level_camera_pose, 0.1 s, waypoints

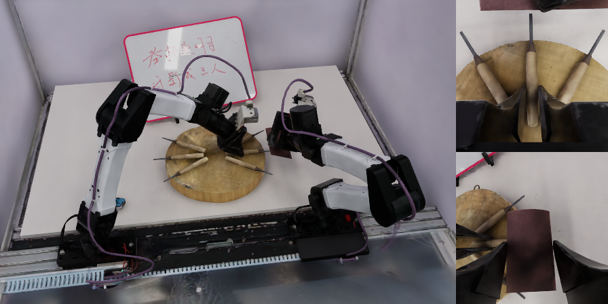R 156 926 1027, -23 44 87, 94 33 8, 66. L 40 977 1030, 76 64 5, 8 -1 -100, 15. Camera 1041, 0 69 72, 100 0 0
R539732507477544587594533508066 L510744507576564505508499400015

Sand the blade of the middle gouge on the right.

R540738504479550584595531505046 L507750504572570501508493401000
